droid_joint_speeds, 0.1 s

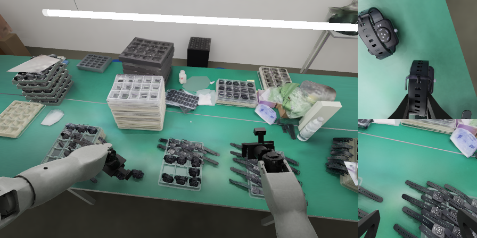R joints 6 -8 -1 98 -1 -41 1, 589 -290 265, 77 -7 -63, 1 -99 12, 90. L joints 44 49 -87 -67 -25 -6 48, 524 376 95, 2 0 -100, -84 54 -1, 19. Torso joints -37. Base. Camera 158 59 994, 63 0 -78, 0 -100 0

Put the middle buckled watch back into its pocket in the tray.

[0.00, 0.00, 0.00, 0.00, 0.00, 0.00, 0.00, 0.01, -0.01, 0.00, -0.07, -0.02, 0.00, 0.00, 0.02, 0.87, 0.000, 0.000, 0.000, 0.00]
